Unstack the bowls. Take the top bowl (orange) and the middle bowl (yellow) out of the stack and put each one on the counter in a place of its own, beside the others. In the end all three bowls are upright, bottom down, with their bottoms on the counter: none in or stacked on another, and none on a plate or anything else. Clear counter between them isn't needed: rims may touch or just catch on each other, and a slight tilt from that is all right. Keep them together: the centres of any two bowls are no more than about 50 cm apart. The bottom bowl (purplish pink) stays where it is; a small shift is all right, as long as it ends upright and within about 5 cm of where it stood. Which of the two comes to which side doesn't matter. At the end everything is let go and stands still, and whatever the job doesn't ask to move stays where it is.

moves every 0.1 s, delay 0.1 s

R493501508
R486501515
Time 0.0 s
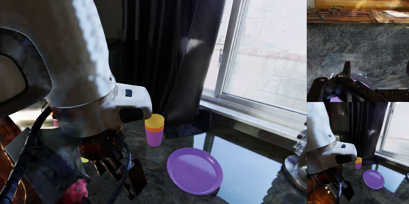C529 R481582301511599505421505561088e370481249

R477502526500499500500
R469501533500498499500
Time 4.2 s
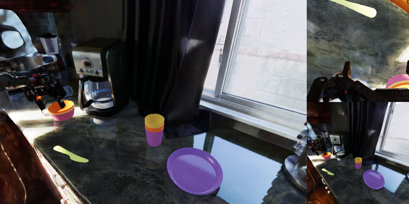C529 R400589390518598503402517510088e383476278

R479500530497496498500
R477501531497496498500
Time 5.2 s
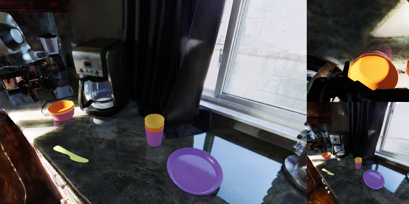C529 R380591412520598503402520496088e389480300

R481501529
R482499528
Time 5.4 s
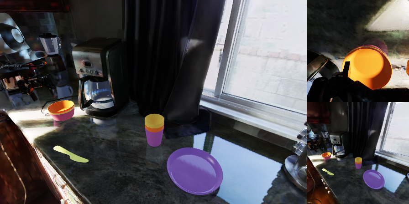C529 R377592416519598503402520494088e389482304

R484499525498500498500
R486499522
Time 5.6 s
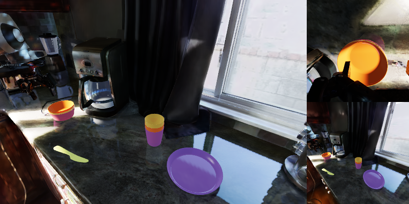C529 R374592419519598503402520494088e390483308

R491499517
R493498514
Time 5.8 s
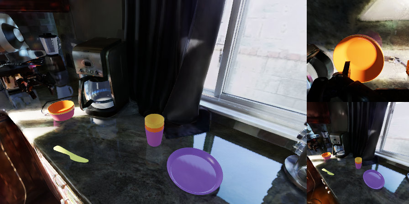C529 R372592422520598503402520493088e390485311

R495498512
R495497511
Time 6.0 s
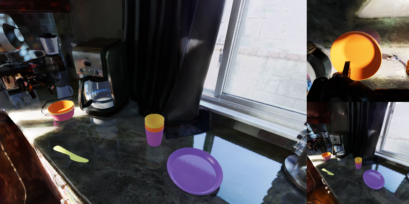C529 R371592423520598502402520493088e390486313

R494497511
R494497511
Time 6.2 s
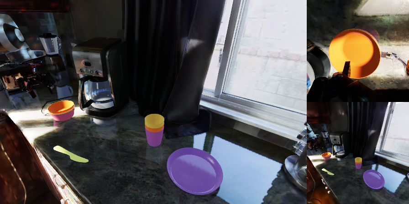C529 R370592425520598502402520493088e390487314

R494497511
R497497508
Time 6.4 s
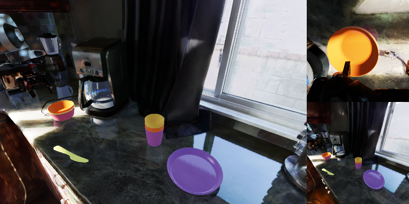C529 R369592426520598502402520493088e390487315

R499497506
R501497504
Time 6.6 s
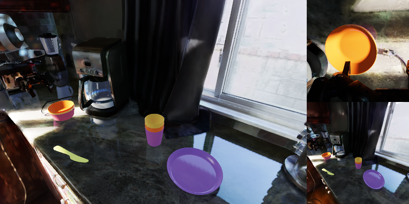C529 R368593427519598502402520493088e390488316

R502497503
R502497503
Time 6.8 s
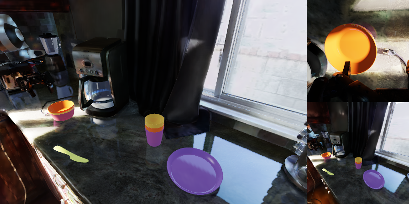C529 R368593427519598502402519493088e390488317

R502497502
R500497502
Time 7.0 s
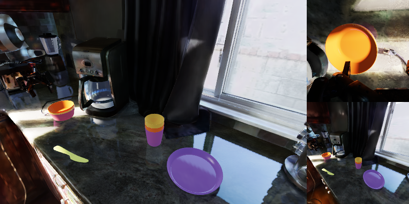C529 R368592427520598502402520493088e390488317

R500498502
hold
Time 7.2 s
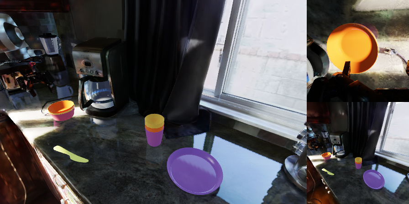C529 R368592427521598502402521493088e390489317

hold
hold
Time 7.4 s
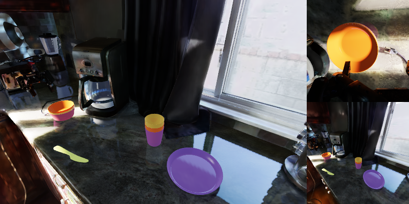C529 R368592428521598501402521494088e390489318

hold
hold
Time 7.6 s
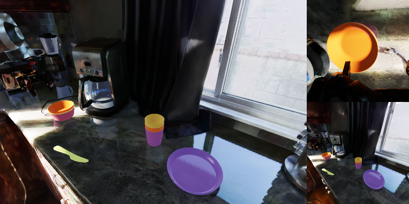C529 R368592428521598501402521494088e390489318

hold
R500509500500499500460
R500519501500499500460
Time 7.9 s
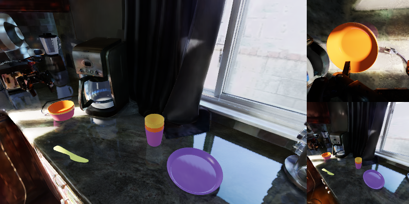C529 R368592428521598501402521494086e390489318

R500527501500499500460
R499530502501500501460
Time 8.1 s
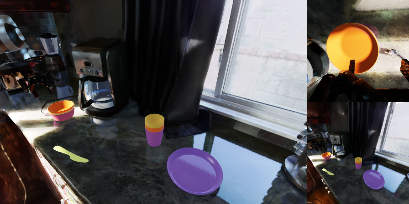C529 R368594428522598501403522493069e390490319

R499529503501500501460
R500524502502500501468
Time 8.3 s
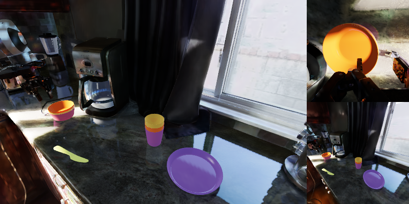C529 R368598428522598500403522493048e390491321

R501519501502499501479
R502513501502499500489
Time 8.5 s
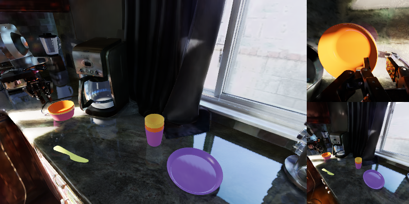C529 R368602428521598500403521493027e391492322

R502511500
R502510500
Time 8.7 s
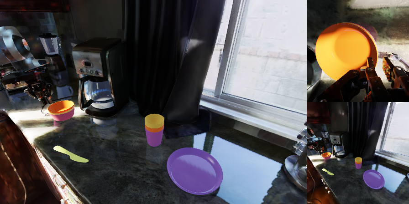C529 R368603429521598499403521493021e391493323

R502511500
R503512499
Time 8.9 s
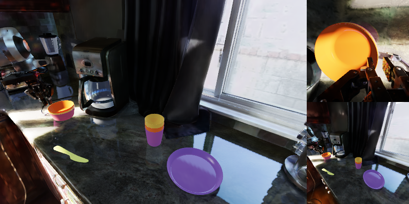C529 R368604429522598500403521493021e391493324

R503512499
R502509499
